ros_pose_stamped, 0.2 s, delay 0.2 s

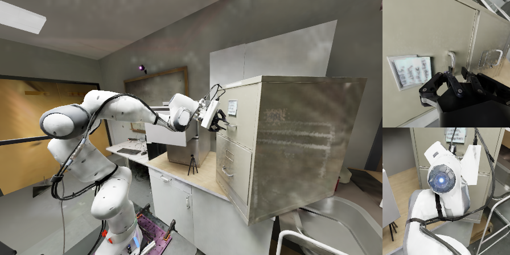R 482 -352 531, 66 -58 -48, -36 32 -88, 33. Camera -182 -539 686, 82 53 -23, 53 -84 -4
pose: {position: {x: 0.4818, y: -0.3519, z: 0.5314}, orientation: {x: -0.355, y: 0.783, z: -0.464, w: 0.214}}
gripper: {position: 0.0330}

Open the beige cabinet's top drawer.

pose: {position: {x: 0.4890, y: -0.3620, z: 0.5407}, orientation: {x: -0.348, y: 0.783, z: -0.471, w: 0.209}}
gripper: {position: 0.0004}
